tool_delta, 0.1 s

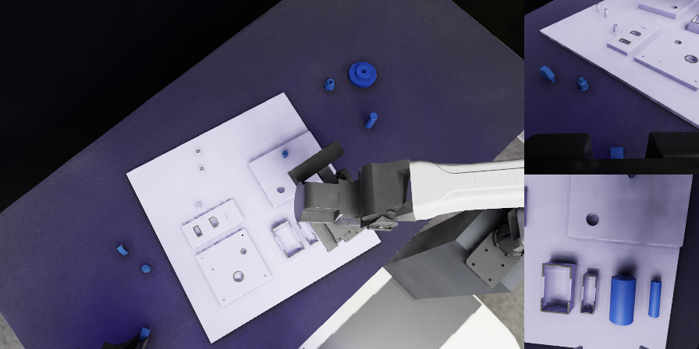R 138 789 139, -17 97 18, 82 3 57, 54. L -224 858 -55, 29 50 82, 94 0 -33, 9. Camera 880, 0 95 30, 100 0 0

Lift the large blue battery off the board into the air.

R499511519495502505499 L500500500500500500491
